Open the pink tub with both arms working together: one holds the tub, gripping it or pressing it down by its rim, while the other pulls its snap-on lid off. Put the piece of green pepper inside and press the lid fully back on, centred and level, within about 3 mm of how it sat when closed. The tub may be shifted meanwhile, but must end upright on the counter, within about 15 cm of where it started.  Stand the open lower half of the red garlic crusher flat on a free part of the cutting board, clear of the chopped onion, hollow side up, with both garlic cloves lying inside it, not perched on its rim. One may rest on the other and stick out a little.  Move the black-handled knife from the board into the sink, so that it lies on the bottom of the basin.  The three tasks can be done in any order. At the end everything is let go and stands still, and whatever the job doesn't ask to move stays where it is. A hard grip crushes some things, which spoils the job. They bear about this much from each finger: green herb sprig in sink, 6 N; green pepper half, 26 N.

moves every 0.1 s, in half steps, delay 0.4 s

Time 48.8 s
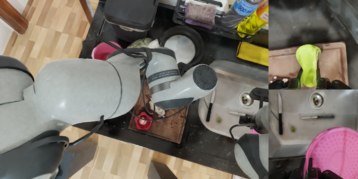C578 R609681251528596492592470473008e560544170 L543706282500600500591500459025e449572254

L496494498
L497506499
hold
hold
hold
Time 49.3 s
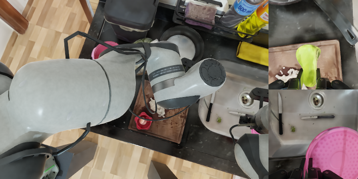C578 R609681251528596492592470473008e560544170 L542696281499600500591501459025e446568252

hold
L485476509500508500500
L468452520500516500500
L458440524500516500500
L454456521500520500500
L455472518500524500500
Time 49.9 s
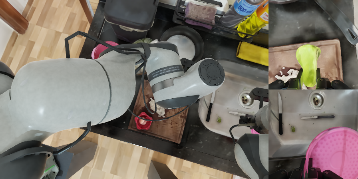C578 R609681251528596492592470473008e560544170 L542696282500600499590500457025e444567251

R474500507500498500492 L448480525497524499500
R447500517500494500492 L445480529499524498500
R427500519500494500492 L444490528500526500500
R432498516498494501492 L445496525500526500500
R437498516499494503492 L445496525500526500500
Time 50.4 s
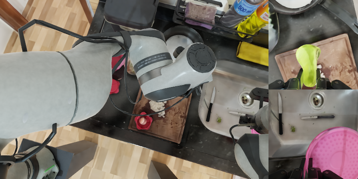C578 R608681251529595492592470474008e560544170 L530684289500600500580500440025e435559249

R434498515499494503492 L443496530499526498500
R434500515500494500492 L442496529499526498500
R432498516500494500492 L444496528499524498500
R432498516500494500492 L444498528500524500500
R434498515498494501492 L444498528500526500500
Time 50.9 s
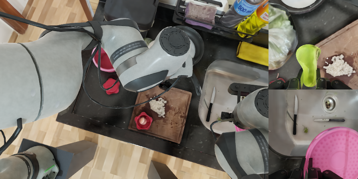C578 R591682257529596494593470480008e558544171 L515682297499600500562500422025e427554247

R437500516498494501492 L445500529500526500500
R436500518498494501492 L445502532501524497500
R436500518498494501492 L446504531499524498500
R433500518498494501492 L447506533500526500500
R435500517500494500492 L450508533500526500500
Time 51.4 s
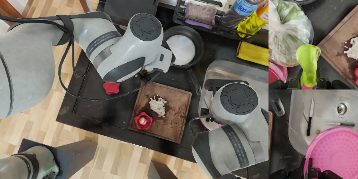C578 R574682261529595496594470486008e555543173 L500681305499600499542500409025e421551246

R436498518500494500492 L449510536502526499500
R436498518498494501492 L448512537500526500500
R438498517498494501492 L448512537500524500500
R464500510 L472508520500514500500
R469500507 L476508517502512499500
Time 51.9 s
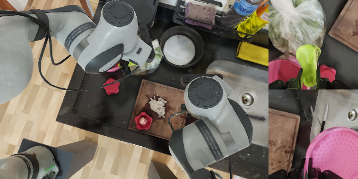C578 R557682266530595498595470492008e552543177 L486683314500600499519499402025e416550246

R468498508498498501492 L477508519500516500500
R455498511500496500492 L466508526500516500500
R474500504 L480506517500510500500
R496500500 L489504509500508500500
L487504510500508500500
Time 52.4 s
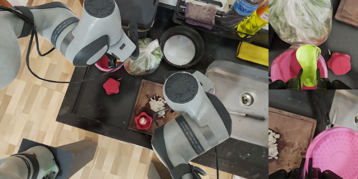C578 R546682270529596499596471496008e548543181 L477685321500600499502499400025e414550247

L482506513500506500500
L486506511500506500500
L491504508500506500500
L489504509503506501500
L487504510503506501500
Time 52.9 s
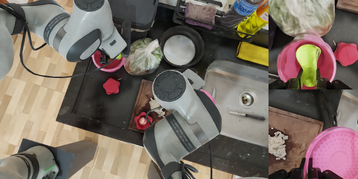C578 R542682271530595500595470497008e547543183 L471686324500600499494499400025e412551249

L491504508500506500500
L494502506
hold
hold
hold
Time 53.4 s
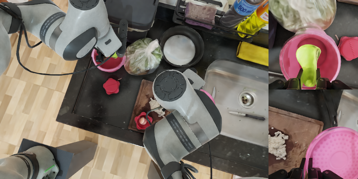C578 R542682271530596499595470497008e547543183 L469687326500600500489500401025e412551249

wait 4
L501524502
L501546502
L500562504
L499558506
L500552504
L502554503
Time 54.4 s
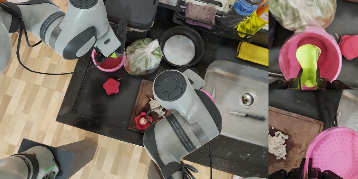C578 R542682271530596499595470497008e547543183 L469692326500600499488499401025e412553252

L500542504
L498526504
L499506503503500501507
L501500502503500501507
L500500500502500499506
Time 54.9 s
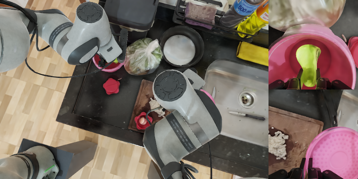C578 R542682271530596499595470497008e547543182 L469706327500600499488499401025e414558261

hold
L498480501
L500458500
L501434497
L497428495
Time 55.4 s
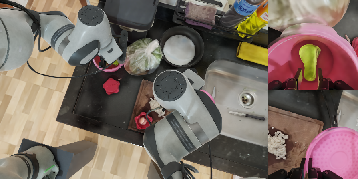C578 R542682271530596499595470497008e547543182 L469707327500600500489500401032e414558261

L498428497
L498458497
L491460496
L483450496
L477430498
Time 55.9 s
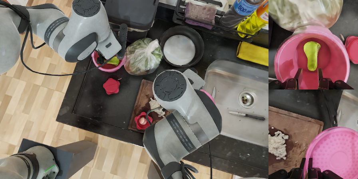C578 R542682271530596499595470497008e547543182 L469692327500600500488500401032e412553253

R472498508498496501492 L461448494
R445498518 L446478493
R429498523498496501492 L432492497
R435500524500496500492 L435488498
R438498522501496502492 L437488494
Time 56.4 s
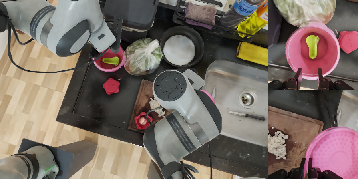C578 R541682271529596500596471498008e546543183 L464678327500600500488500401032e410548243

R437498520500496500492 L434490496
R435500521498496501492 L434490496500500500540
R434500522498496501492 L436488495500500500540
R435500521498496501492 L436488495500500500540
R435500521500496500492 L434488496500500500540
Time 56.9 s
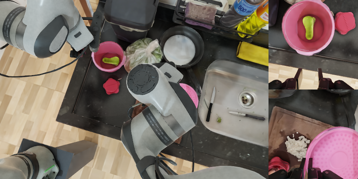C578 R523681276527596501596472502008e541544188 L446676327500600500489500401032e407545234

R437500523500496500492 L436490495500500500534
R435500521498496501492 L436490495499500498524
R435500521498496501492 L436490495499500498514
R435500521498494501492 L436490495
R437500523 L436488495
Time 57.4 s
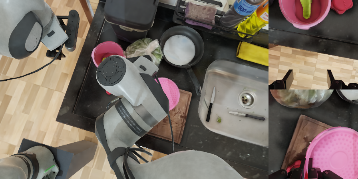C578 R506680281526596502596474507008e534546194 L429673326499600500489500401074e405544227

R436500526499496503492 L436488495
R438502533501496502492 L434488496
R442504536500496500492 L437490497
R449506543498496501492 L436490495
R452506551498496501492 L436490495
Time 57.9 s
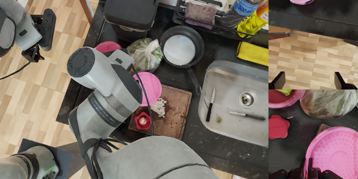C578 R489679287524597503596475511008e526550201 L412670325500600500489500401088e403543223

R460508557498494501492 L434490496
R464510560 L434488496
R467510560498496501492 L461492498
R471508563499494503492 L490496499
R480506536 L507500500
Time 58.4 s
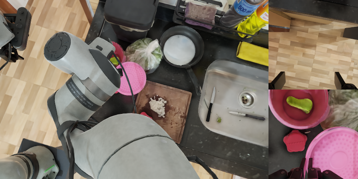C578 R476680298523597504596476516008e519556209 L395668325500600500489500401088e401543220

R484506531
R481506530498498501492
R479508541
R489508523
R490504518500498500492
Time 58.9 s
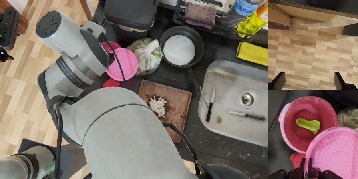C578 R470682310522598505596478519008e514563217 L390667324500600500489500401088e401543219

R489502516
R489506521
R493508519
R493504516498498501492
R492502514
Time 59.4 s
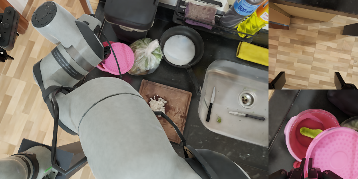C578 R467682317521598505595479521008e511568221 L390667324500600500489500401088e401543219

R492506514
R491508512
R495506508
hold
hold
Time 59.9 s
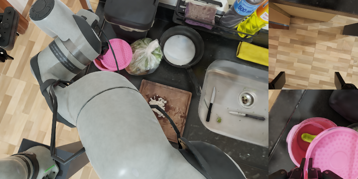C578 R465683321521598505595479522008e510571224 L390667324500600500489500401088e401543219

hold
hold
hold
hold
hold
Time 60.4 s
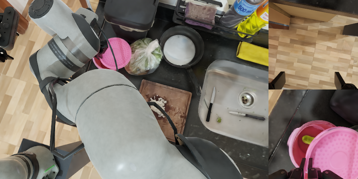C578 R464683322521598504595479522008e509573225 L390667324500600500489500401088e401543219

hold
R482502504
R462506507
R459518506
R470528505
R489526505
R496518505
R500514500
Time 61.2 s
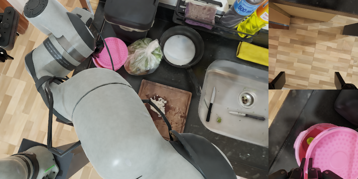C578 R458685322521598504595479522008e508575226 L390667324500600500489500401088e401543220

R500514500
R500510500503500501514
R501504502502500499508
R503502501500500500508
hold
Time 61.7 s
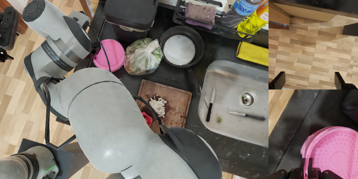C578 R457690323521598504595479522008e505579228 L390667324500600500489500401088e401543220

hold
hold
hold
hold
hold
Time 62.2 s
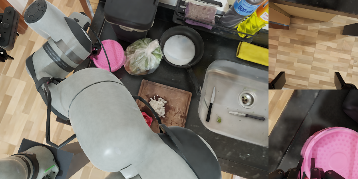C578 R457691323521598504595479522016e506578228 L390667324500600500489500401088e401543220

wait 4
R506478501503498501500
R509454504
R531462512509490504484
R549488519514484508484
R560512521518484510487
R555504517517484508500
R527496509511490503500
R518512506509490504500
R514524508510488505500
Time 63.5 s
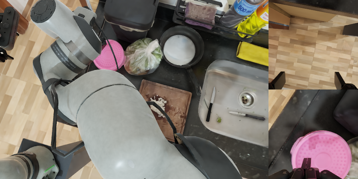C578 R466686327515598515594481529000e510571224 L390667324500600500489500401088e401543220

R520528509511490507500
R511518503507496503500
R497512499
R496516498
R501520502
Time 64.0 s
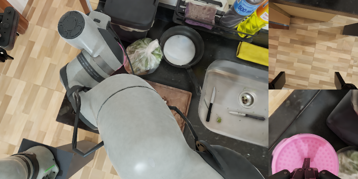C578 R473689329508596525591482537000e515567223 L390667324500600500489500401088e401543220

R501518502
R498516501
R498520501
R498520501
R500518500
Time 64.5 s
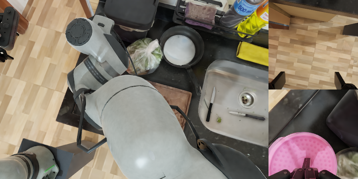C578 R473691329508596526591482537000e515568223 L390667324500600500489500401088e401543220

R500516500
R500516500
R500516500
R500516500
R500516500
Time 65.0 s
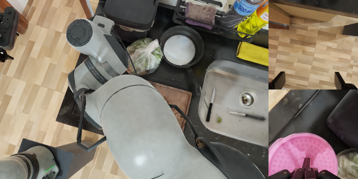C578 R473692330508596526591482537000e515567223 L390667324500600500489500401088e401543220

R499516498
R499516498
R500516500
R500516500
R499516498
R499516498
R500516500
R500494500
R499472498
R504430483500500500540
R506398468500500500540
R509386457500498500540
R508396460499498498540
R505448481498500501540
R503486493498500501540
R499512503500500500540
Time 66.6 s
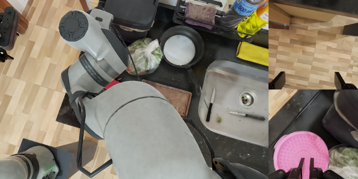C578 R474673325508596527591482537022e519560216 L390667324500600500489500401088e401543220

R497506502502500499538
R497496502502500499529
R500498500500500500520
R500500500500500500511
hold
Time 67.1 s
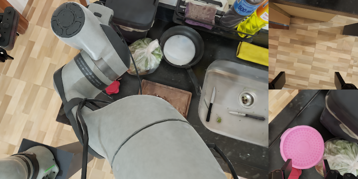C578 R474666322508596526591482537069e522555210 L390667324500600500489500401088e401543220

hold
hold
hold
hold
hold
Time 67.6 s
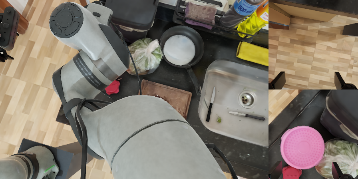C578 R474666322508596526591482537088e522555210 L390667324500600500489500401088e401543220

hold
hold
hold
hold
hold
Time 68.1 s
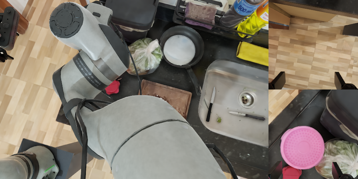C578 R474666322508596526591482537088e522555210 L390667324500600500489500401088e401543220

hold
hold
hold
hold
hold
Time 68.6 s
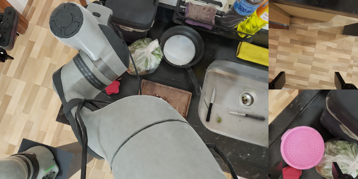C578 R474666322508596526591482537088e522555210 L390667324500600500489500401088e401543220

done
